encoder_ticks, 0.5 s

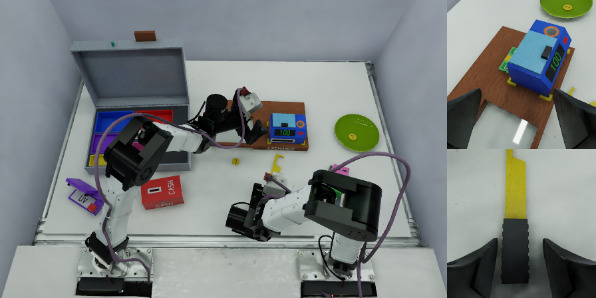R joints 71 101 34 -23 61 87, 197 -137 21, 83 -28 -49, -29 -95 4, 54. L joints -37 126 72 39 27 10, 425 -100 118, 43 -88 -22, -90 -42 -6, 88. Camera -166 6 976, 49 0 -87, 1 -100 0
2860,3199,2436,1788,2744,3043,54,1631,3476,2873,2493,2351,2159,88

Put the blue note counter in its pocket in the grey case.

2819,2933,2515,1586,2646,2883,55,1635,3545,3236,1964,2518,2341,88
